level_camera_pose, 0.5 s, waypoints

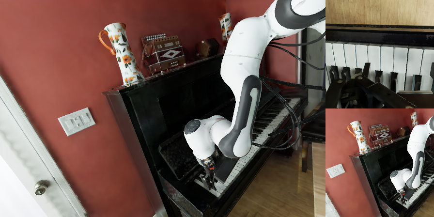R 114 567 498, 20 97 13, -79 24 -56, 89. Camera 601, -8 29 95, 96 28 0
R528642374520597513421524444089

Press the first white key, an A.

R529651375520597513421524444089
